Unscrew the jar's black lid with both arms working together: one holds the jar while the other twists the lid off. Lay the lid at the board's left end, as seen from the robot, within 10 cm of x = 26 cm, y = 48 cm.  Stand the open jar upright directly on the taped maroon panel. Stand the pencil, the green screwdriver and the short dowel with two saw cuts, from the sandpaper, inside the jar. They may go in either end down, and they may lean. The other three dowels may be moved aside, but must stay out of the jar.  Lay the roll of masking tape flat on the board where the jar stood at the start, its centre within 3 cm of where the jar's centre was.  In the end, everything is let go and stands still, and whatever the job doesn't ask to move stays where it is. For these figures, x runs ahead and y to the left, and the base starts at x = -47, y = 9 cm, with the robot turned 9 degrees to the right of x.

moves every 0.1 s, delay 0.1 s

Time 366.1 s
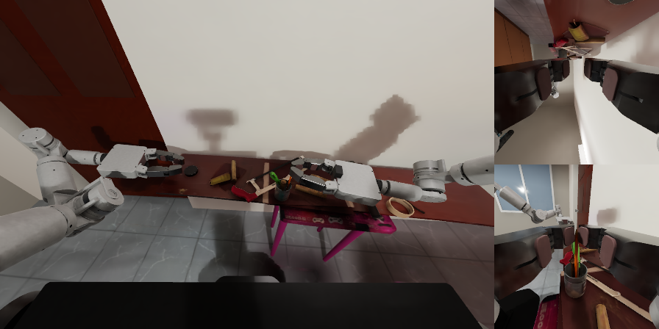C544 R545611354405500530530502595016e662533299 L431625374598520508493495600041e377612304 E500545

R500512500
R500509500
R500505500 L500500500500500500506
R500503500
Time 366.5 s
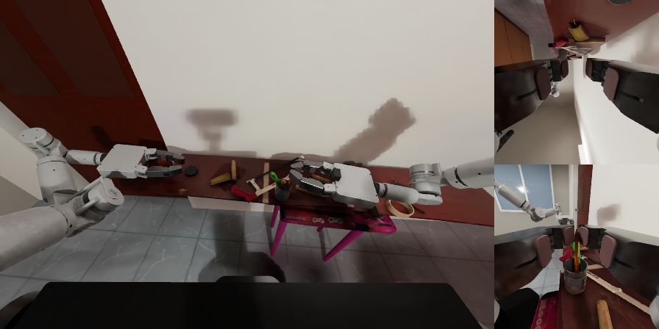C544 R545615354405500530530502595016e661537301 L431625374598520508493495600047e377612304 E500545

R500502500
L500500500500500500505
R501500500500500500520
R500500500500500500520
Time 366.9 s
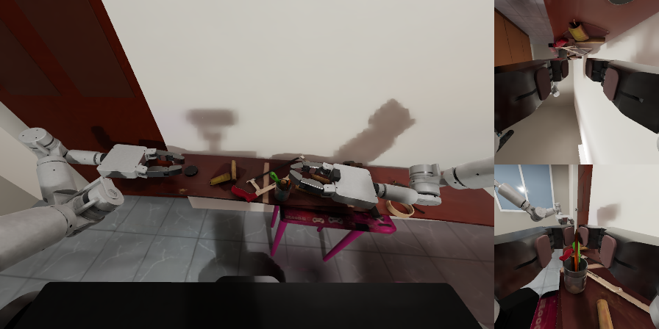C544 R545616354405500530530502595023e661537301 L431625374598520508493495600044e377612304 E500545

R500500500500500500507 L500500500500500500506
hold
hold
L500500500500500500505
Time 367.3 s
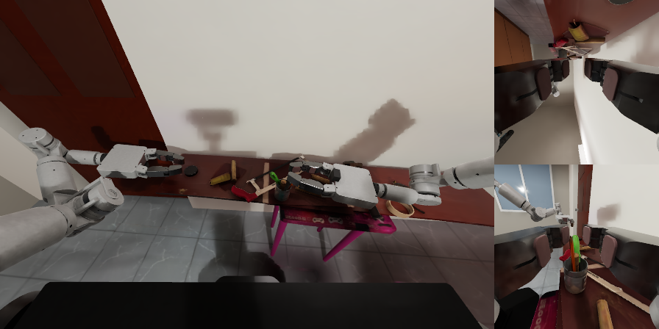C544 R545616354405500530530502595036e661537301 L431625374598520508493495600044e377612304 E500545

hold
hold
hold
hold
